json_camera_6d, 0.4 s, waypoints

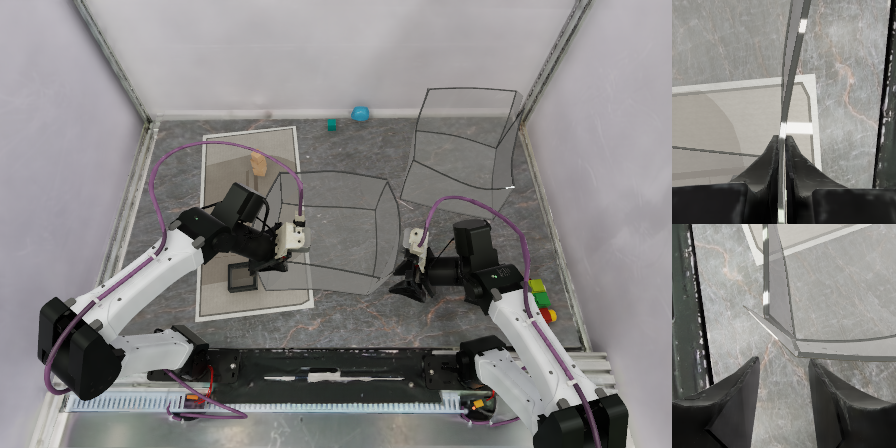R 123 118 876, -87 6 48, 23 -82 52, 37. L -109 90 887, 67 35 66, 4 87 -50, 2. Camera 966, -1 -49 -87
{"right": {"position": [0.123, 0.118, 0.876], "rotation": [-0.431, -0.566, -0.703, 0.229, -0.822, 0.522], "gripper": 0.037}, "left": {"position": [-0.109, 0.090, 0.887], "rotation": [0.744, -0.358, -0.564, 0.039, 0.866, -0.499], "gripper": 0.002}}

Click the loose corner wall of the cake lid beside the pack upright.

{"right": {"position": [0.122, 0.102, 0.876], "rotation": [-0.361, -0.655, -0.663, 0.471, -0.742, 0.477], "gripper": 0.038}, "left": {"position": [-0.109, 0.090, 0.887], "rotation": [0.744, -0.359, -0.564, 0.039, 0.865, -0.500], "gripper": 0.000}}
